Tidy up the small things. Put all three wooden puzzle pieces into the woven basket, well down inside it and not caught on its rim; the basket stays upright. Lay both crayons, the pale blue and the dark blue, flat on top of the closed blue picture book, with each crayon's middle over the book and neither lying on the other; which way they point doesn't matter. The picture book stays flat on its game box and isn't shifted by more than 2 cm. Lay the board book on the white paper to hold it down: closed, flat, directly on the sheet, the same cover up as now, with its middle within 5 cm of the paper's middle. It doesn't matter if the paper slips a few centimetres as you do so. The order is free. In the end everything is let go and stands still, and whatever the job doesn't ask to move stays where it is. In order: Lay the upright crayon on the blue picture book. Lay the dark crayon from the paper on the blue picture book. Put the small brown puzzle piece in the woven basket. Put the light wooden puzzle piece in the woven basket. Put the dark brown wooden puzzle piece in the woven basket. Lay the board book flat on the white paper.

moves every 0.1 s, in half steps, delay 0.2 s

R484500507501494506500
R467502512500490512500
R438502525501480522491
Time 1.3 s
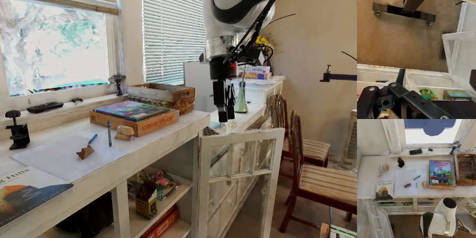C516 R534549400510597476459482410088e619470341

R416504533500474531491
R425500529499478528494
R419498532499476528495
R411496537500474531495
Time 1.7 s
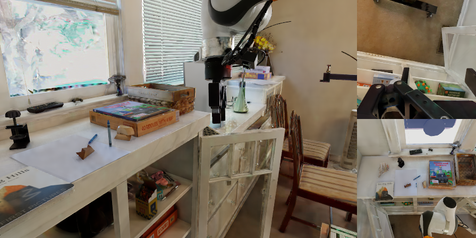C516 R526551404502598478470480407079e617470342

R419494532499476528495
R414494536498474529494
R408496539499472532494
R418494534499476528494
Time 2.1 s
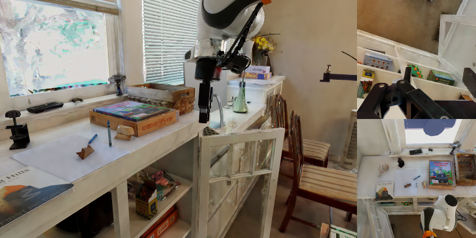C516 R515551407491597478484477404073e613470346

R414496536501474529494
R408496539502472532494
R417494536502476527495
R413496538501474529494
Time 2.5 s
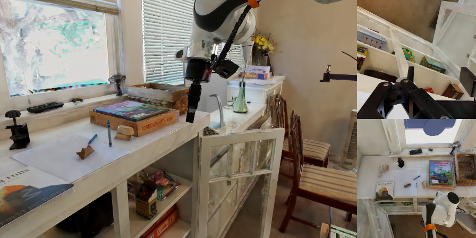C516 R504552412480595477500476403061e608470349

R406494541502472532494
R416494537501476529495
R411496541503474530495
R405496543503472533495
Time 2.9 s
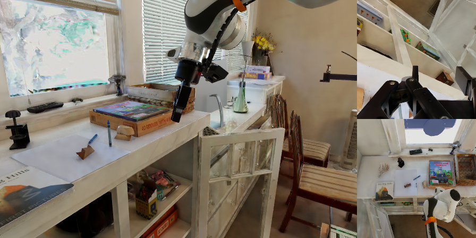C516 R494552416471592474514477404055e602470353

R416494537504476528500
R411496541503476530494
R404496544503472533494
R415494542504476528495
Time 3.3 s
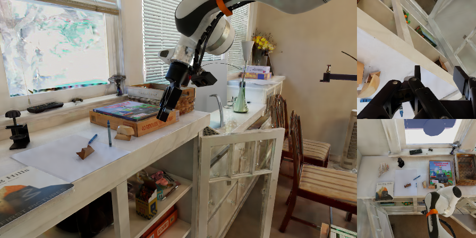C516 R483552419462588470528481406049e595472357

R410496546504474528500
R409496545504474531500
R418494541504476528500
R426496539503478525500
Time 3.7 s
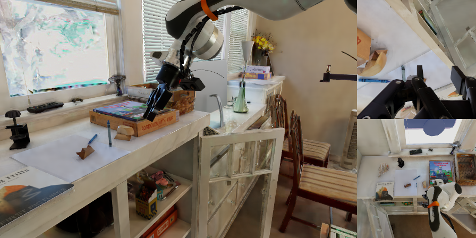C516 R472552423453582466542487410044e587475362

R436494535501478522500
R443490531499480521500
R448490527500482519500
R456490522499484516500
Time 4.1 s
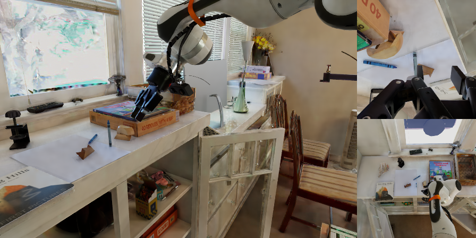C516 R462553428448577463551494414044e579479367

R465490514499486513500
R471488513498488511500
R472486511498490511500
R471486513500490512500
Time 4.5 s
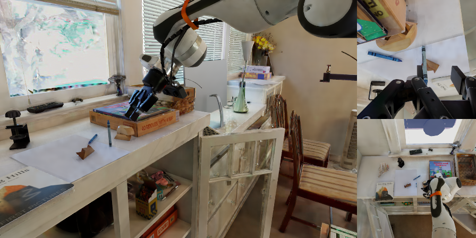C516 R459554430446575461555496417044e576481369

R471488513499490513500
R474488512497490512500
R480490509496490510500
R486490508497492508500
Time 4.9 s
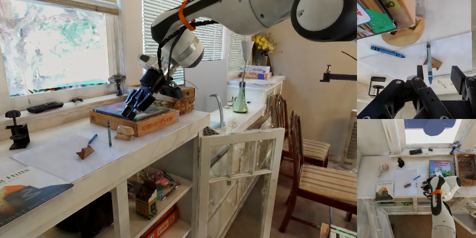C516 R456554431445573460558499418044e574483371

R487488506499494506500
R491486504499494506500
R492486502499496506500
R493490503
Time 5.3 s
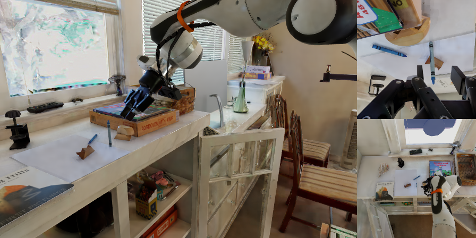C516 R455553431444572459559499419044e573483372

R495496504
hold
hold
hold
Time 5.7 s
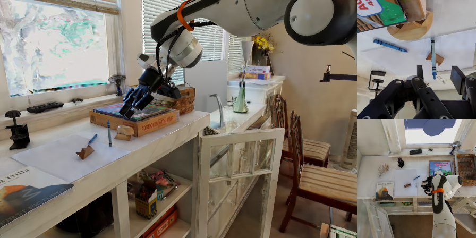C516 R454552432443571458560500420044e572484373

hold
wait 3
R489510484
R476522471
R466534460
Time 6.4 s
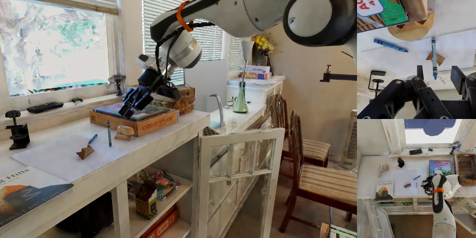C516 R453552431444571457560500420044e572484373

R461540460
R464542466
R476534478
R483528485503504499489
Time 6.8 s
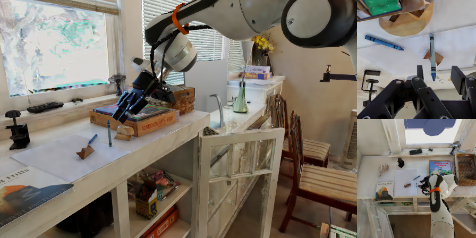C516 R448556426444570455562499421044e570485373

R487524490503506499489
R487524490503506499492
R487524490503506499500
R486524489503504499500
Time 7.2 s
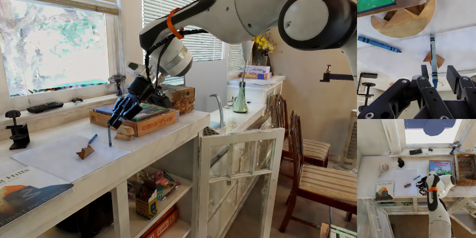C516 R446559424444570455562499421032e568486373

R491520492504504498500
R490520494506506499500
R488520493504506500500
R490516494504506500500
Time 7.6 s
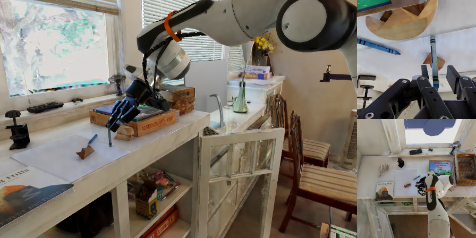C516 R444561422445570455562498421032e567487373

R494516494503504499500
R497512498504504500500
R498510499504504500500
R498508499504504500500
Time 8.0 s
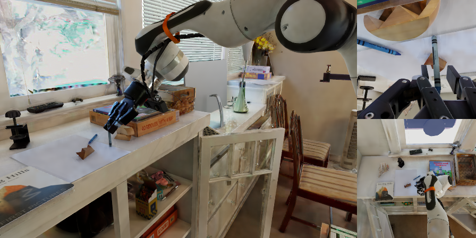C516 R444562422445570455562498421032e567487373

R498508499504504500500
R501508498
R502506497
R507502497
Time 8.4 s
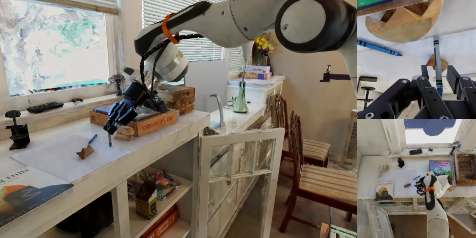C516 R443563422444571456561499421032e567487373

R507498500
R507494500
R507492500
R504494498
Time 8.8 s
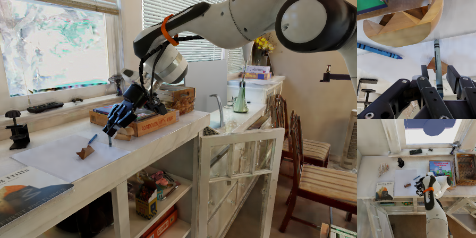C516 R443564422444571457560500420032e567487372

R502498497
hold
hold
hold
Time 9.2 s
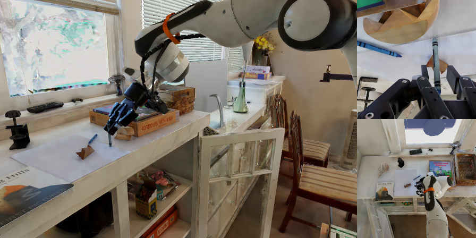C516 R444563421444571457560500420032e567486372

hold
hold
R498500503500500500467
R496500502500500500467
R496500502500500500470
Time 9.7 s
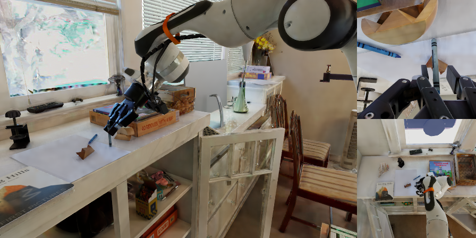C516 R444563421444571457560500420025e567486372

R496500502500500500479
R496500502500500500489
R496500502500500500493
R496500502500500500493
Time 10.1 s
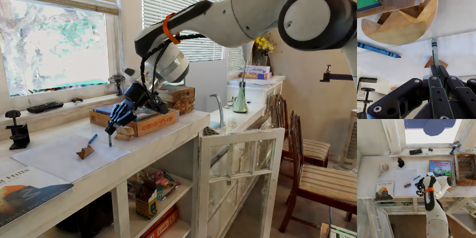C516 R444563422444571457560500420008e567486372

R496500502500500500493
hold
hold
hold
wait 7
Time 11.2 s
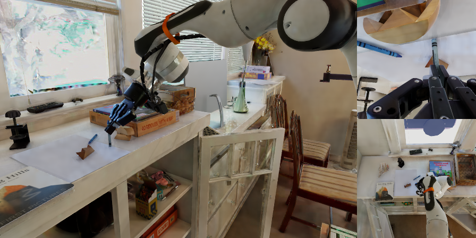C516 R443563422444571457560500420008e567486372

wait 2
R502472504
R503442507
R505428519508498491493
R513424529517494484492
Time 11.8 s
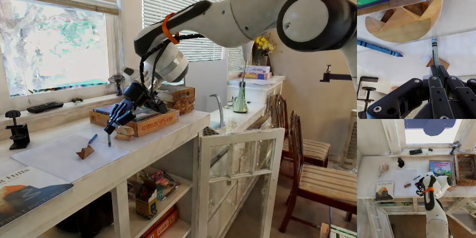C516 R442561423443571458560501420008e567487372

R519436538527488475493
R520452540535486470492
R516466546540484466493
R511478551543484465492
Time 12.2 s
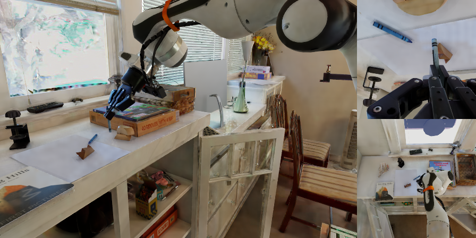C516 R443550427449578464564506424008e566487372

R508484559543486465492
R508486566544486464492
R511486570544486464492
R509486574545486465492
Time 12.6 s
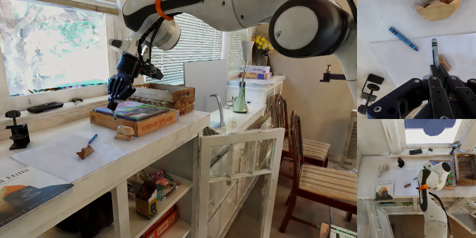C516 R445546434464591478572512432008e562491373

R507488575548488468492
R507490575548488471492
R509492574550488472492
R513492574552486473492
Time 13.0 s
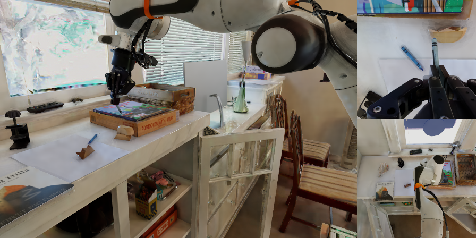C516 R445544443478598497579516441008e556497374

R516494573552486473492
R515494575552486473492
R513496578552486473493
R512500580550484472493
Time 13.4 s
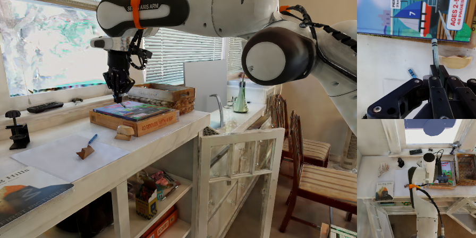C516 R446545452492597522586518452008e551501372

R510504582549484469493
R510506582548484468493
R509506581548484468493
R509506581546484467493
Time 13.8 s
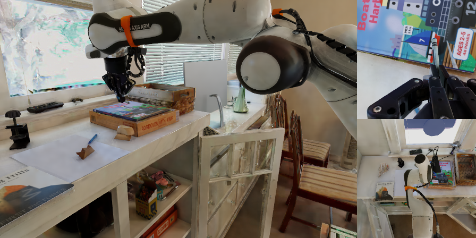C516 R448546460501591540591516461008e548504370

R509508576544484464493
R509508574542482463493
R507510568535484470493
R506514563531488477493
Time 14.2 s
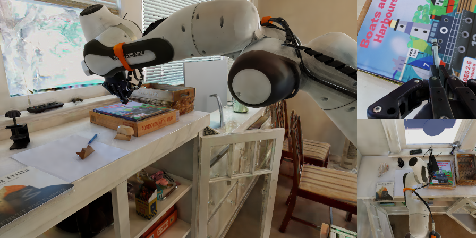C516 R448550469512580558596507471008e544509369

R509516557521492485493
R511516551514496490493
R513514543509496494493
R511510540507498497493
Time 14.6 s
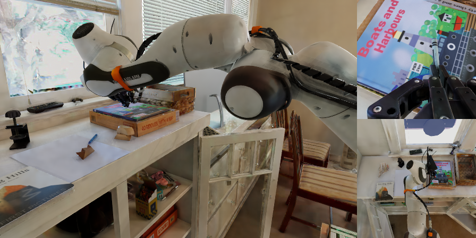C516 R448554476516572567597501476008e541513369

R511502535
R511502532
R511504532
R509506531
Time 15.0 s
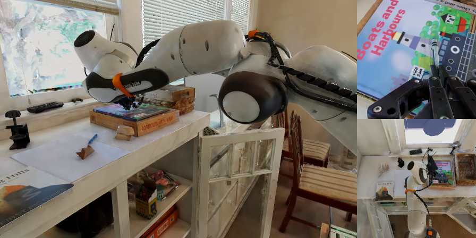C516 R448557478516572568597500476008e540515370

R509508531
R508506529
R508502526
R509500524
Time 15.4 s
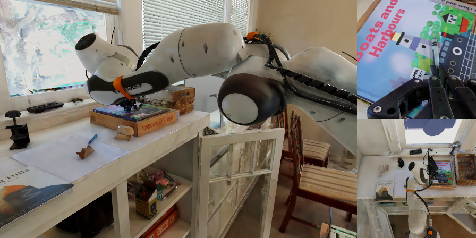C516 R449559479516571568597500476008e540516371

R510500522
R510500522
R508500521
R507500519
R505500510
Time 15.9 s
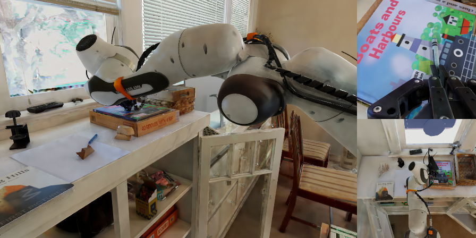C516 R449559481516571569597500477008e540516371

hold
hold
R499500494
R499500494
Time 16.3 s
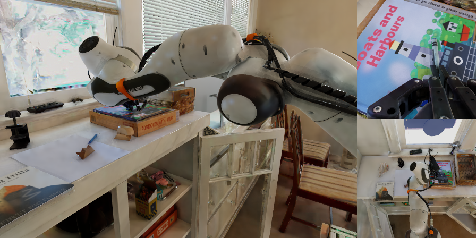C516 R450559483517570570597500477008e541516372

R499500494
R499500494
R499500494
R500500496
hold
R501500498497500501519
